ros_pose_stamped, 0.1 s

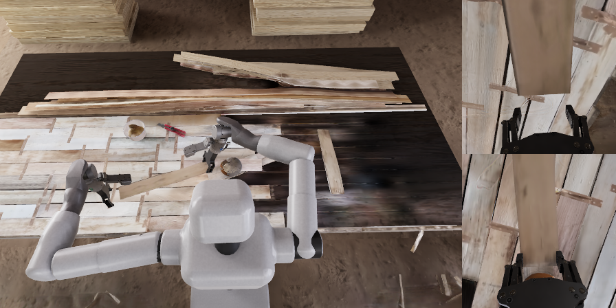R 421 99 115, -11 34 -93, 95 32 0, 53. L 280 531 95, 1 0 -100, -95 -32 -1, 71. Camera -151 -12 1224, 50 -1 -87, -2 -100 0
right_pose: {position: {x: 0.4210, y: 0.0988, z: 0.1150}, orientation: {x: -0.575, y: -0.798, z: -0.105, w: 0.148}}
right_gripper: {position: 0.0529}
left_pose: {position: {x: 0.2802, y: 0.5305, z: 0.0945}, orientation: {x: -0.812, y: 0.584, z: -0.003, w: 0.004}}
left_gripper: {position: 0.0711}

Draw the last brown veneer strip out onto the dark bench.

right_pose: {position: {x: 0.4230, y: 0.0964, z: 0.1248}, orientation: {x: -0.576, y: -0.797, z: -0.106, w: 0.146}}
right_gripper: {position: 0.0346}
left_pose: {position: {x: 0.2787, y: 0.5306, z: 0.0967}, orientation: {x: -0.811, y: 0.585, z: -0.001, w: 0.002}}
left_gripper: {position: 0.0724}
